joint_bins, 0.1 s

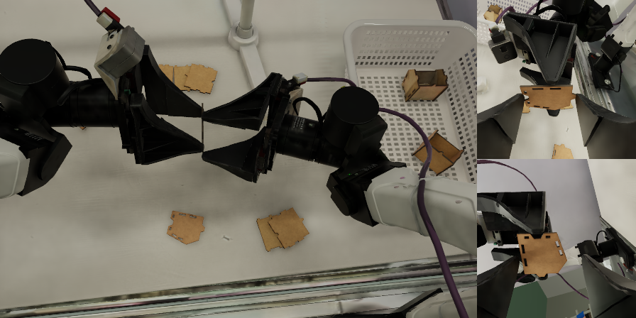R joints 26 91 32 50 -45 102, 268 -11 184, 31 94 -13, -35 -2 -94, 74. L joints -24 93 41 52 66 -20, 273 13 203, 1 -100 0, -94 -1 34, 60. Camera 21 5 719, 37 -9 -93, -2 -100 9

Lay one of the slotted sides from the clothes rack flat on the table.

128 129 128 128 128 128 188 128 128 128 127 128 128 144
